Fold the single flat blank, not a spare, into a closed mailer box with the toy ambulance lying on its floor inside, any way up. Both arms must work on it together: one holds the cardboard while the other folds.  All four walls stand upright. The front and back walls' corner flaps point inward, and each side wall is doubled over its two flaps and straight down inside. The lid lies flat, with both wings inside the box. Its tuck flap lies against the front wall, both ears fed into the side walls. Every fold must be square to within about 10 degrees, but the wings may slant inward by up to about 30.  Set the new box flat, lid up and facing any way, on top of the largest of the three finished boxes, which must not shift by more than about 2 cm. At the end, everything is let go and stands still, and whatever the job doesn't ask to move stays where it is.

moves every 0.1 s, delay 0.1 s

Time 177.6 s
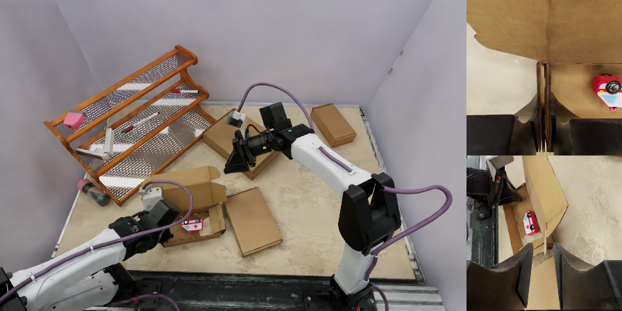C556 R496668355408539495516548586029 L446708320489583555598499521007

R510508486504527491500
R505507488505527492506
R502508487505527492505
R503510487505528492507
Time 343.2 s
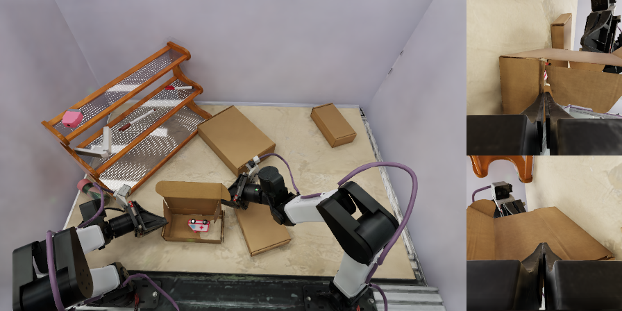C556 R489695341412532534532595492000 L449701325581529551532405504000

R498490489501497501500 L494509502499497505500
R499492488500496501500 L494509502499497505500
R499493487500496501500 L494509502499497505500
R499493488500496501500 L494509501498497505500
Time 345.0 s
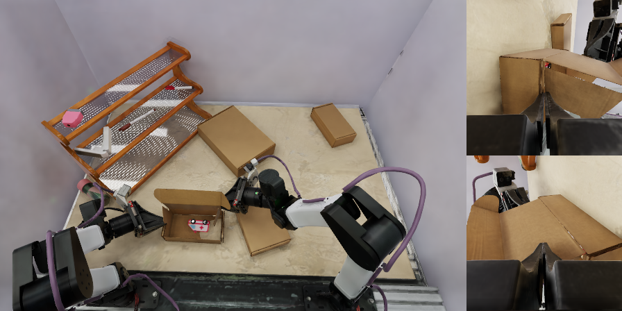C556 R489693336410531530531595494000 L449701325581529551532405504000

R500501502 L494509502499497505500
R500501502 L494509502499497505500
R500501502 L494509502499497505500
R500501502 L494509502498497505500
L494509502498497505500
L494509502499497505500
L494509502499497505500
R501503499499500498500 L494509502498497505500
R501504496499500496500 L494509502498497505500
R501505491498499494500 L494509502499497505500
R500504487499498493500 L494509502499497505500
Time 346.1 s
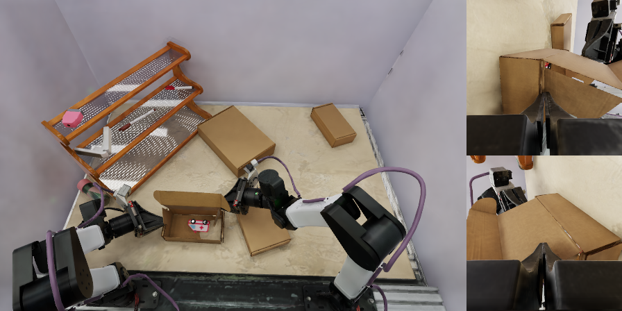C556 R489694336410532529532595493000 L449701325581529551532405504000

R499501489501498495500 L494509502498497505500
R499501490501497495500 L494509502498497505500
R499502492502497495500 L494509502499497505500
R499503492502497494500 L494509502499497505500
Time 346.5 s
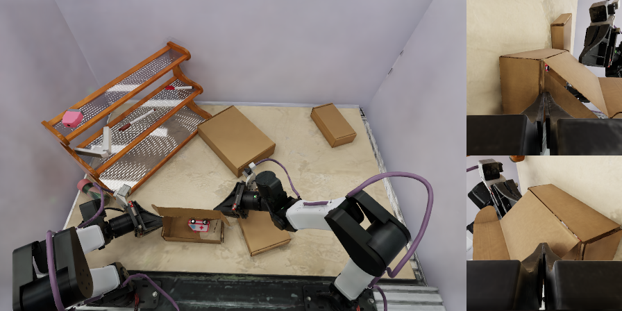C556 R489696332411539526537592490000 L449701325581529551532405504000

R498500494503498495500 L494509502499497505500
R497498495503497496500 L494509501498497505500
R496496496503497496500 L494509502498497505500
R496495498503497497500 L494509502499497505500
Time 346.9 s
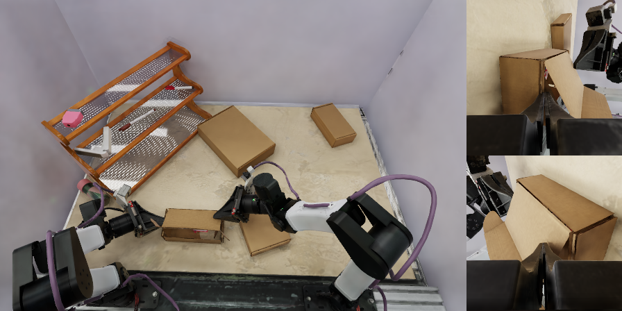C556 R489698328413544522543590489000 L449701325581529551532405504000

R495492500504498499500 L494509502499497505500
R495490503505499500500 L494509502499497505500
R495490504505499501500 L494509502498497505500
R495489505505500501500 L494509502498497505500
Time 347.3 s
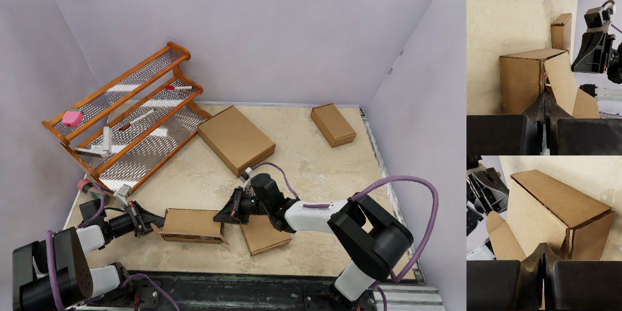C556 R489699327414547520545588488000 L449701325581529551532405504000

R495489506506500501500 L494509502498497505500
R495489506506500502500 L494509502499497505500
R495489505505500502500 L494509502499497505500
R497492505504500502500 L494509502498497505500
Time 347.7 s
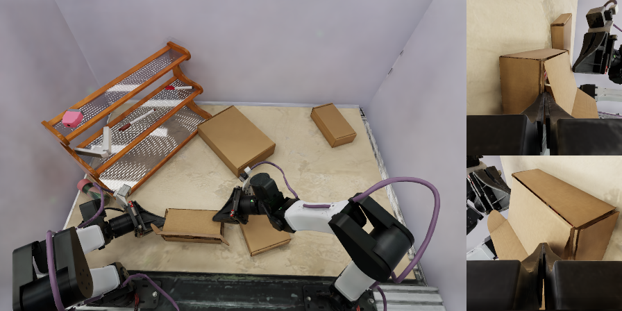C556 R489698327414546520545589490000 L449701325581529551532405504000

R498495504 L494509502498497505500
R499498502 L494509502499497505500
L494509502499497505500
L494509502499497505500
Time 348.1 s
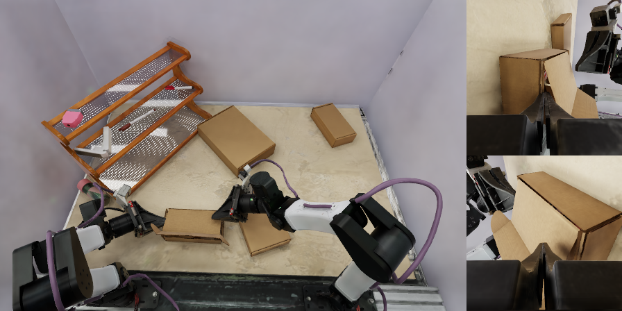C556 R488697328413545521545589493000 L449701325581529551532405504000

L494509502498497505500
L494509502498497505500
L494509502499497505500
L494509502499497505500
L494509502499497505500
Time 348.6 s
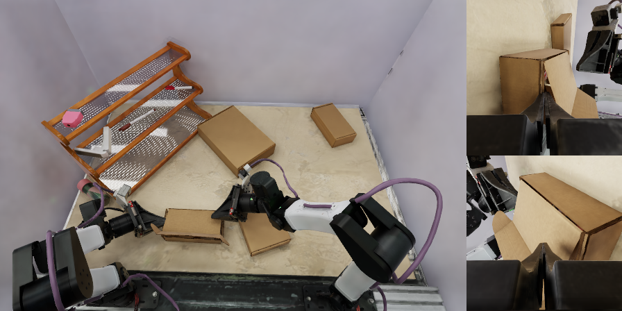C556 R488696328413544522544590494000 L449701325581529551532405504000

L494509502498497505500
R501502499 L494509502498497505500
R501502499 L495507502498497505500
R501502499 L495506502498497505500
R501502499 L497503501497497504500
R501502499 L499500501497497504500
R501502499 L500498501497497504500
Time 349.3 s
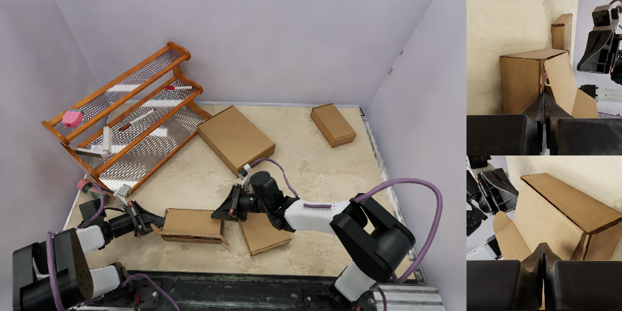C556 R488696328413544522544590494000 L449701325580530552533406504000

R501502499 L500495502498498503500
R501502499 L499494502
R501502499 L499493502
R502505499498501497500 L499493501
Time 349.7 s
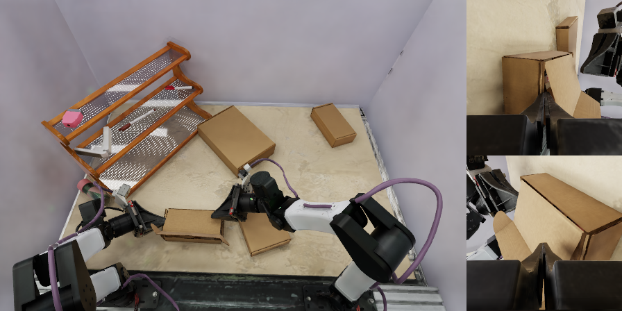C556 R488696328413544522544590494000 L448701325578534553537407504000

R503508498498502495500 L500493500
R503511494498503488500 L495491498499501498500
R502513489498503481500 L491489496499503498500
R498508484500502478500 L480484496498503497500
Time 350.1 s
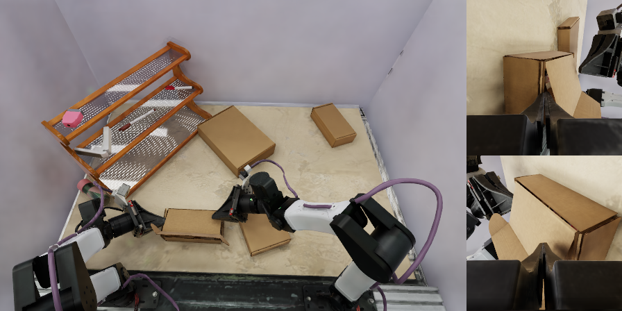C556 R488698327416549522548587491000 L448701325577536553539408506000

R494500486503502479500 L473480497498502497500
R496498491503502484500 L472476498499504499500
R499500495502502489500 L478474497499506502500
R503503500501502493500 L491477495500506500500
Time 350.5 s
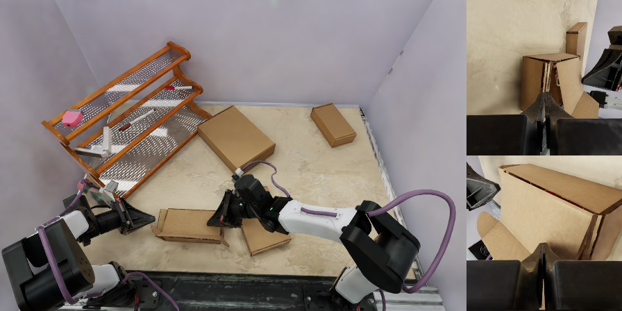C556 R485697322424560523561579493000 L437700327574542552544411509000

R503505501501501496500 L498478495498507504500
R500504500 L501480496497508508500
R499508498 L499478500497509513500
R499512497 L499475502498511516500
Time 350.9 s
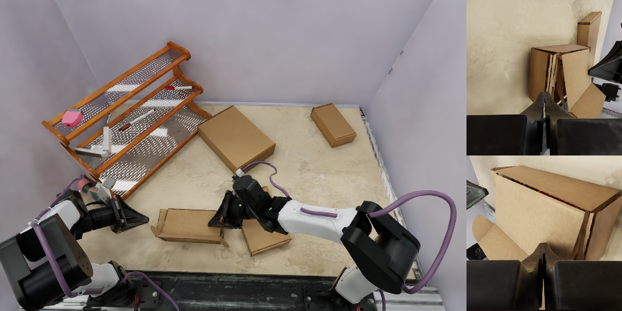C556 R486698322426563524563577491000 L434698326572553545555417508000

R499512497 L501478501499507510500
R500516497 L502479500498506509500
R501519497 L503481500498505507500
R502521497 L504479501499506508500
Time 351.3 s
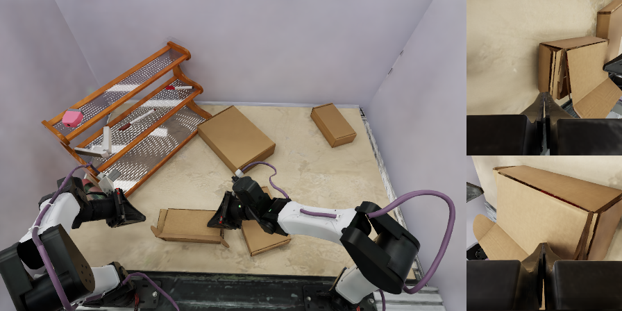C556 R485698322425562525562578493000 L432696326566565538569428504000

R502523496499500497500 L504477504500507508500
R503522497499500497500 L504476504500507509500
R502518497499500497500 L505478504501504504500
R502516497499500497500 L506480503
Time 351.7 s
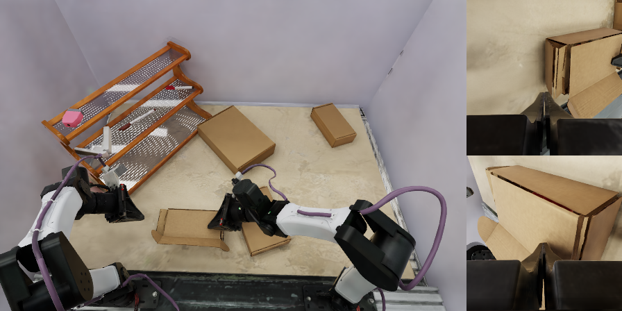C556 R485701322425562525562578493000 L432694326559575531579438499000

R502514497499500497500 L507481502502500496500
R502514497499500497500 L509481503502500495500
R502514497499500497500 L509481504503500494500
R502513497499500497500 L509481505503500494500
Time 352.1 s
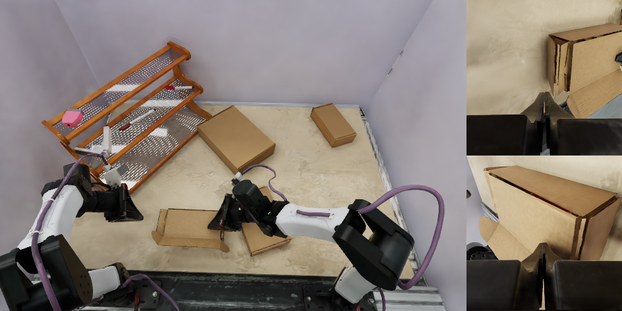C556 R485702322426562525562578493000 L431694326555578528582443498000

R503513497499500497500 L509481505504499494500
R503513497499500497500 L509481506504499494500
R503512497499500497500 L509482505504499494500
R503510497499500497500 L509486504502499493500
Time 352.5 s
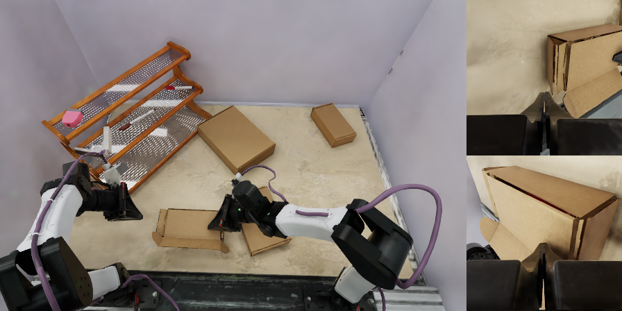C556 R485703322426562525562578493000 L431692326555578529582443497000

R503510497499500497500 L508491502501499493500
R504510497498500497500 L507495501500500494500
R505510497498500496500 L504498501500500496500
R505509497498500496500
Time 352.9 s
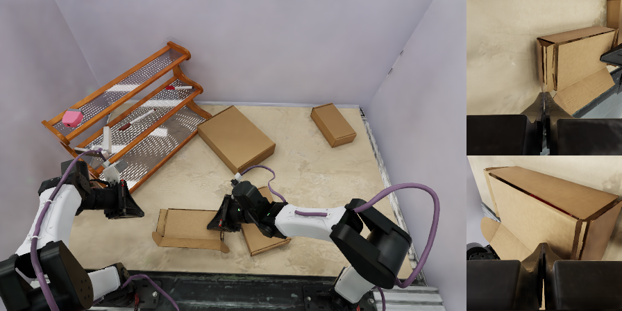C556 R485703322425561525562578494000 L433689327559575530579439496000

R505509497498500496500
R505509497498500496500 L499502500
R505509497498500496500 L498502500
R505509497498500496500 L498502500
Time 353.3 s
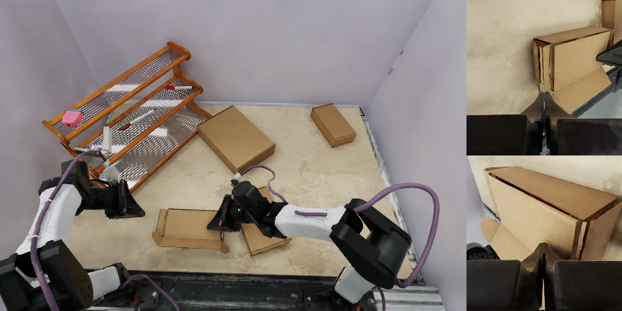C556 R485703322425561525562578494000 L434689327560574530578438496000

R505508498498500496500 L499502500
R505508497498500496500
R505508498498500497500
R504508498498500496500 L497501501502498504500
R504507498498500496500 L495502501504496506500
R503503498497500495500 L493501499509493511500
R502498499497500495500 L491502496513490516500
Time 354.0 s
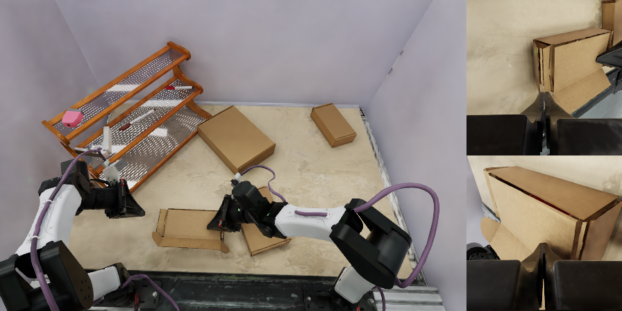C556 R485703322425561525562578494000 L434688327559574532579439496000

R502489500497500496500 L489505494514490519514
R502480501498500496500 L487506497513490521509
R502475501 L486510502508492521525
R501469502501499499500 L485514504505493520514
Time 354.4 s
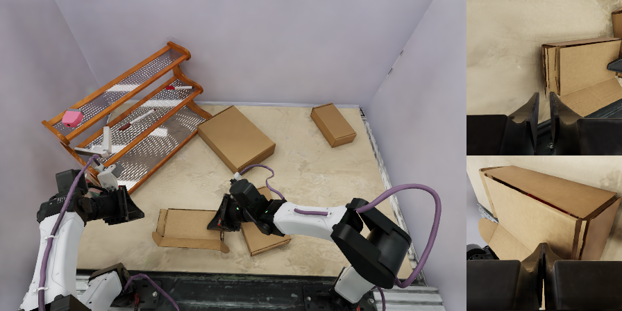C556 R485703322428565523565575491000 L433687325545575548587452493013

R501468503506497500500 L483516506503494520530
R500466504510495501500 L482516506503494521519
R499461505517491501500 L483513506503494520528
R499457505522488500500 L485511507504495518516
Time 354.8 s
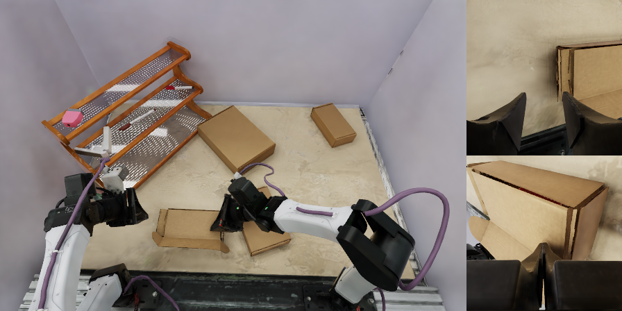C556 R488703320433571521571570493000 L432689325533579551594466492045

R498452505526486499500 L486509506504495514511
R496447506528485500500 L488508505503495510500
R494443508530485502500 L490506505502496507500
R492440509530485503500 L492504505502496505500
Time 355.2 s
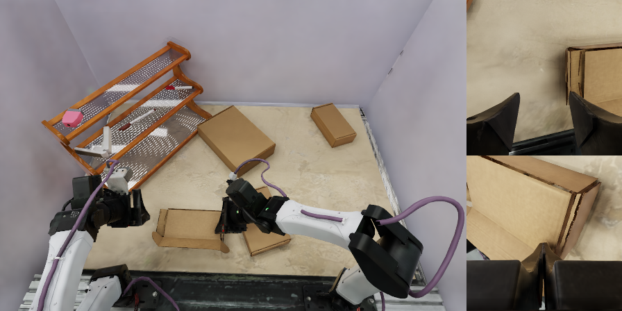C556 R491700318438575523578561513000 L431691325525581553597475492059

R492441509530485504514 L492504504502497504500
R490442509530485504505 L493504504502497504500
R488447506530486504506 L493504504502497504500
R486451503530486504500 L493504504502497504500
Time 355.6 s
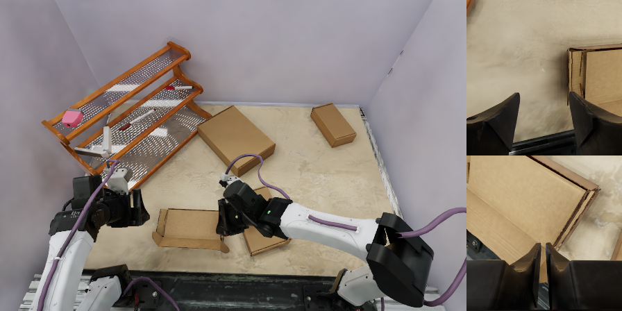C556 R492696318440575528579550535008 L431691325524581553597476493059

R484453501530486505506 L494503504502497503500
R485454500530486505505 L496501503502498502500
R486456500529486505507 L498500502
R487459499529487505505
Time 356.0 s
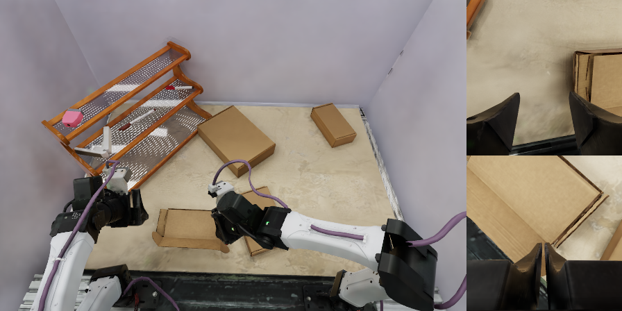C556 R491693314441573534574531560006 L429692326520581555598479495059

R487462499528487504507
R487463498528487505500
R485461499528487506506
R484460499527487507500
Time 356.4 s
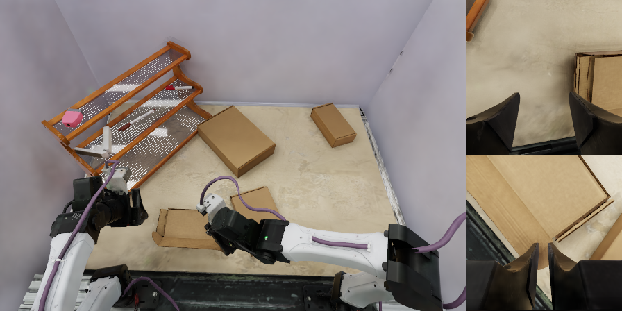C556 R491693310443572539564509576014 L429692326520581556598479495059

R483459498527487507507
R482458498527488508505
R483459496526488508507
R483459496526488508500
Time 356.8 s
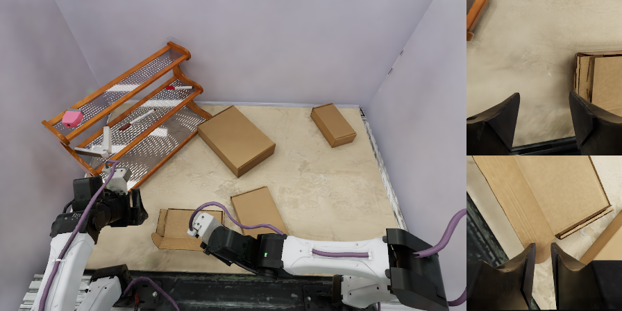C556 R490692306442569544549487586021 L429692326520581556598479495059

R482458496525488508506
R482458496525488509500
R482458495524488509507
R482459494523488509505
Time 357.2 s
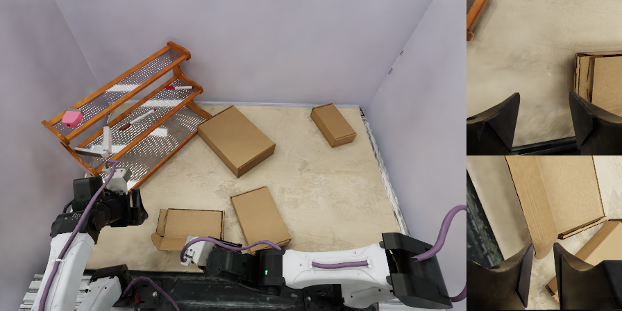C556 R490692301440564548532464588027 L429692326520581556598479495059

R481458493523488509507
R479459492523487510500
R476465495522487510500
R472471497521488510500
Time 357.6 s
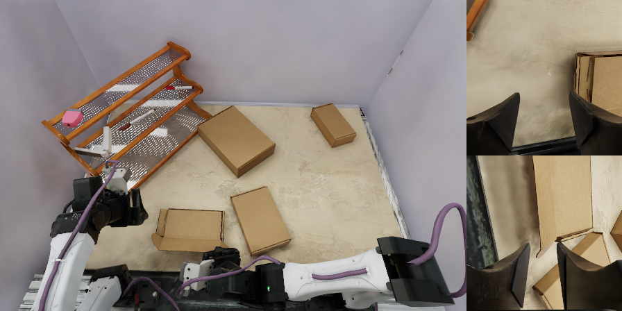C556 R488690297437558551514444582034 L429692326520581556598479495059

R473471501515492511500
R473475502512494511500
R475475502509495512500
R476476501507496513500
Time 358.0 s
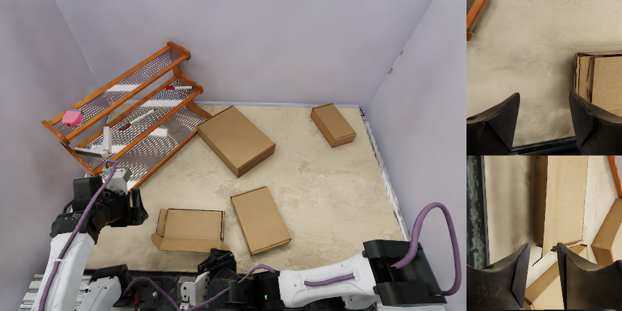C556 R485692296434554552501431572034 L429692326520581556598479495059

R477478500506496512500
R478477500504496513500
R479477500503497513500
R481478500501498513500
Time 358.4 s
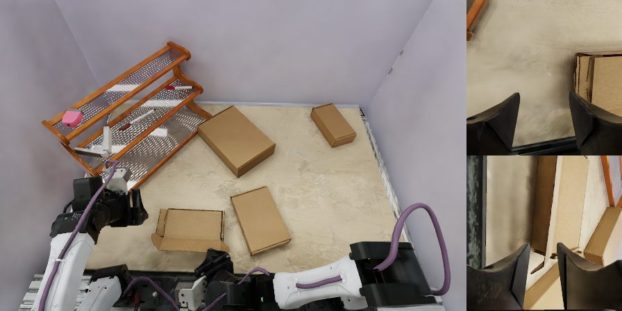C556 R483694296433552553495426567034 L429692326520581556598479495059

R482478499500499513500
R483476499499500514500
R484474499498500514500
R484473499498501515500
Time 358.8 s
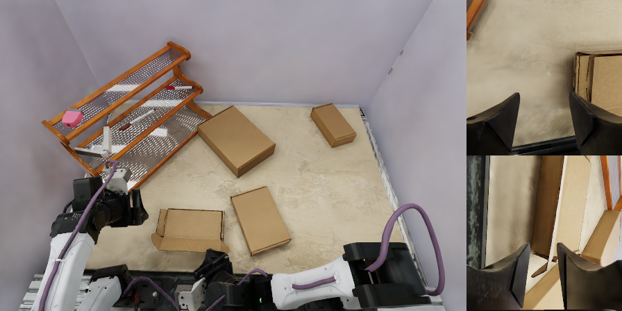C556 R483695296433552553493425565034 L429692326520581556598479495059

R484472500497501514500
R484472500497501515500
R485474499497501514500
R486475499497501513500
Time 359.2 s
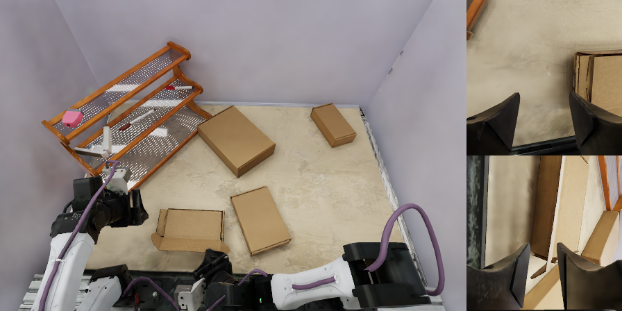C556 R482695296432550553494424565034 L429692326520581556598479495059

R489478500498501511500
R491482500498501508500
R493487500498500506500
R496494500
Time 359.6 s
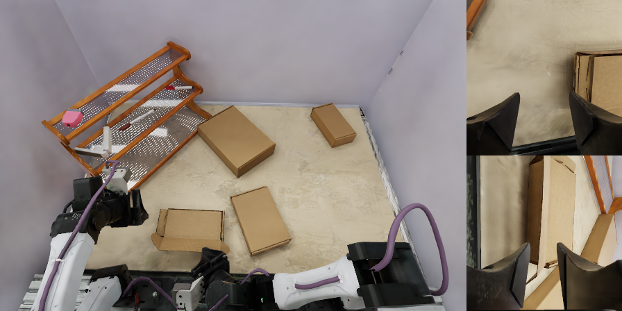C556 R479690296428545553501425566034 L429692326520581555598479495059

hold
R500502499
R500503499
R500503499
R500503499
R500502499
R500502499
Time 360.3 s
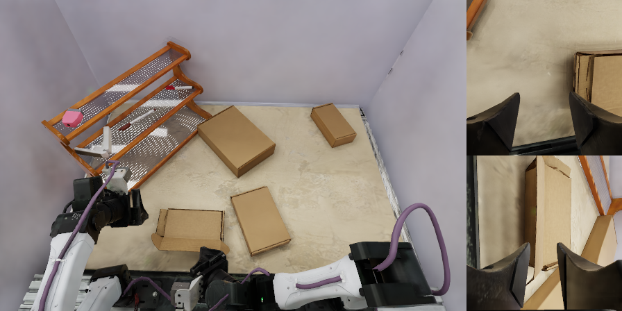C556 R478688296426543552503425566034 L429692326520581555598479495059

R501502500
R501502500
R501502501
R500500502505501500500
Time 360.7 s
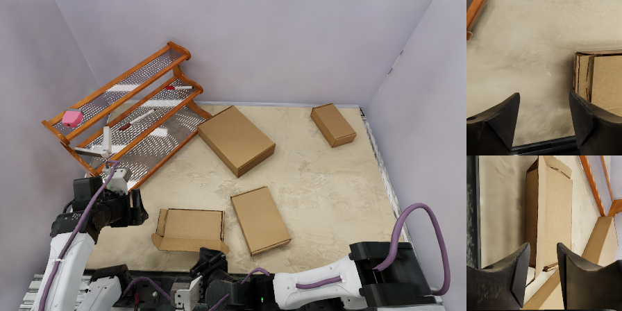C556 R478688295426543551503426567034 L429692326520581555598479495059

R499499503509501501500
R499504503515501501500
R501512504520502500500
R504523505518501497500
R508526509515501496500
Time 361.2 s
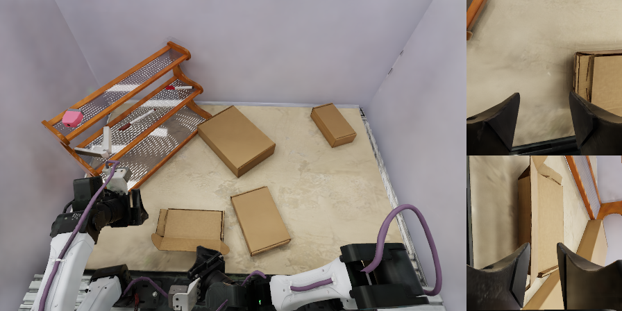C556 R476688296425536555504420559034 L429692326520581555598479495059

R507517515510501498500
R506512518506502499500
R507512520505502499500
R508516519503501497500
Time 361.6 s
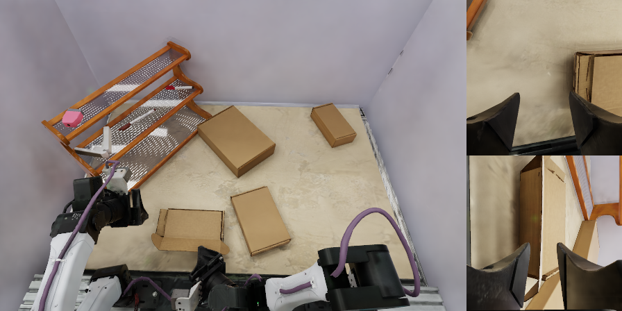C556 R477692298425533558504415553034 L429692326520581555598479495059

R508518512503500496500
R508517506502499495500
R507514502502499496485
R507514500502499496485
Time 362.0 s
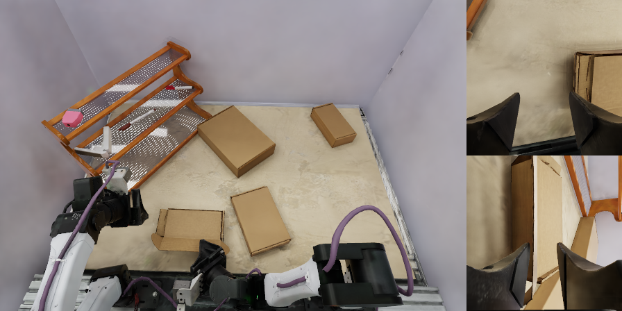C556 R477693302426532559505415552032 L429692326520581555598479495059

R508514501502499496475
R508514501502499495485
R508514501502499495490
R507512501502500496500
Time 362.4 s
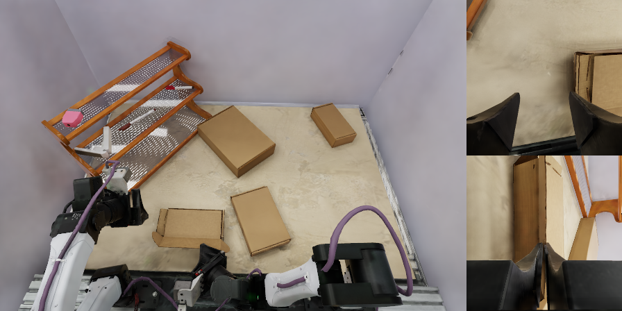C556 R478694302426532559504415552003 L429692326520581555598479495059

R504507501
R502503501
R502503501
R502503501
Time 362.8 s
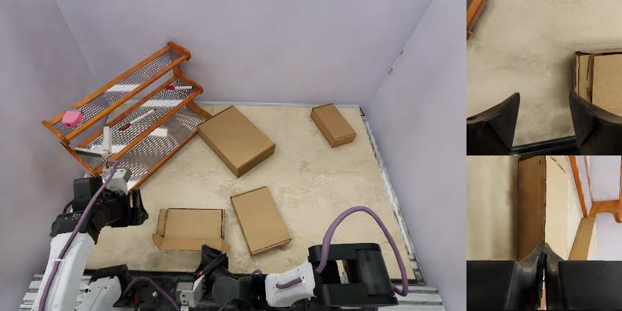C556 R478696302426533559502414551002 L429692326520581555598479495059

R502503501500501498496
R502503501
R502502501
R502502501
R502502501
R502503500
R502503501
R503502501499500498499
R503501501498500497499
R503496502497500497499
R503491502496500496499
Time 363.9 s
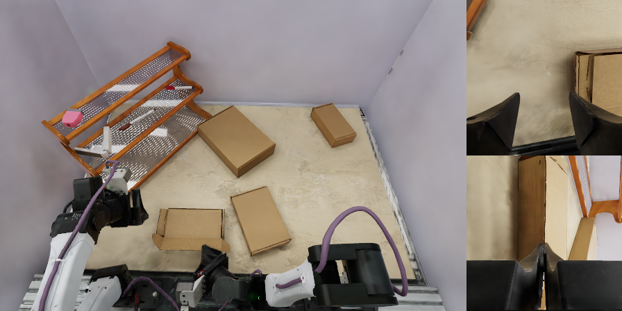C556 R478696302426533559502414551001 L429692326520581555598479495059

R503486503494500497499
R500481503493499499499
R497476503492498501499
R494473503492498503499
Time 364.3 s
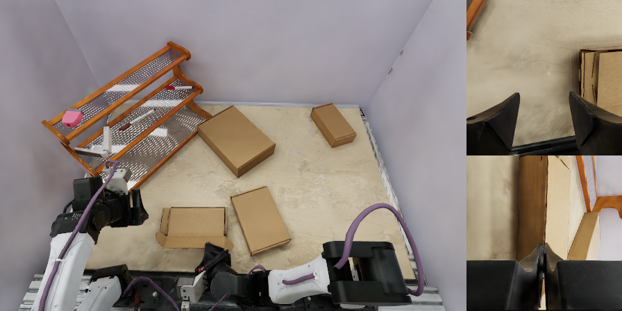C556 R481695304430540559498416554001 L429692326520581555598479495059

R492469503492498505499
R489466503492498507499
R488465503493498509499
R487464503494498510499
